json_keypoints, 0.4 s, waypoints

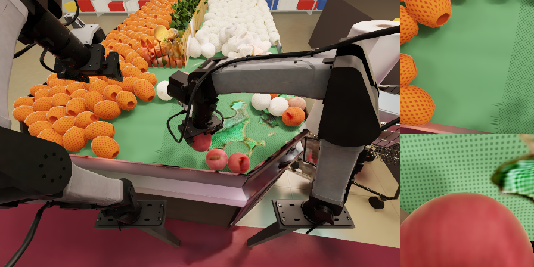R 216 59 73, 9 11 -99, 53 -85 -4, 83. L 274 318 275, 47 1 -88, 0 -100 -1, 94. Camera -121 36 511, 63 4 -78, 1 -100 -4
{"right": {"points": [204.9, 46.7, 191.9, 188.5, 103.1, 75.2, 243.4, 15.7, 71.0]}, "left": {"points": [217.2, 316.1, 381.2, 274.2, 260.8, 274.6, 273.9, 374.7, 276.3]}}

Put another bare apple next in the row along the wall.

{"right": {"points": [191.1, 69.6, 194.1, 168.8, 124.8, 78.8, 231.1, 48.4, 72.5]}, "left": {"points": [217.1, 316.0, 381.2, 274.1, 260.7, 274.7, 273.9, 374.7, 276.4]}}
